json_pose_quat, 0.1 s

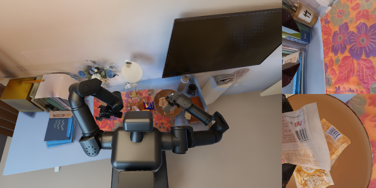R 396 -309 81, 26 -21 -94, 63 78 0, 94. L 269 327 178, 31 63 -71, -95 22 -23, 67. Camera -154 -27 1282, 47 1 -88, 0 -100 -1
{"right": {"position": [0.396, -0.309, 0.081], "rotation": [0.157, 0.327, 0.930, -0.055], "gripper": 0.094}, "left": {"position": [0.269, 0.327, 0.178], "rotation": [0.350, -0.609, 0.697, 0.144], "gripper": 0.067}}

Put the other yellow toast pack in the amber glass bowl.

{"right": {"position": [0.396, -0.309, 0.077], "rotation": [0.157, 0.327, 0.930, -0.056], "gripper": 0.090}, "left": {"position": [0.269, 0.327, 0.177], "gripper": 0.069}}
